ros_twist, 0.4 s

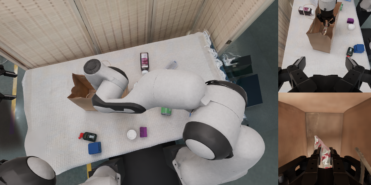R 455 129 161, -1 1 -100, -98 22 1, 18. L 462 444 441, 0 -57 -82, -100 0 0, 85. Camera 153 12 1008, 30 -7 -95, -21 -98 0

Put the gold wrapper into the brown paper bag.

right_twist: {linear: {x: -0.001, y: 0.000, z: -0.024}, angular: {x: 0.00, y: 0.00, z: 0.00}}
right_gripper: {position: 0.000}
left_twist: {linear: {x: 0.000, y: 0.000, z: 0.000}, angular: {x: 0.00, y: 0.00, z: 0.00}}
left_gripper: {position: 0.085}
